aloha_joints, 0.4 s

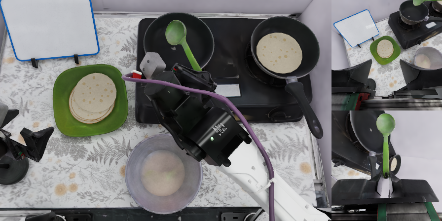R joints 45 100 107 -55 42 -30, 374 -106 311, 83 -13 -55, 44 -46 77, 15. L joints 14 53 65 -44 34 19, 270 283 297, 82 -38 -43, -42 -91 0, 92. Camera 145 -3 852, 26 -3 -96, -1 -100 3
[0.236, 0.922, 1.131, -0.764, 0.600, 0.331, 1.00, 0.786, 1.741, 1.862, -0.965, 0.732, -0.515, 0.17]

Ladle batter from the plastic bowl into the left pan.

[0.236, 0.922, 1.131, -0.764, 0.600, 0.331, 1.00, 0.856, 1.664, 1.565, -0.590, 0.992, -0.919, 0.00]
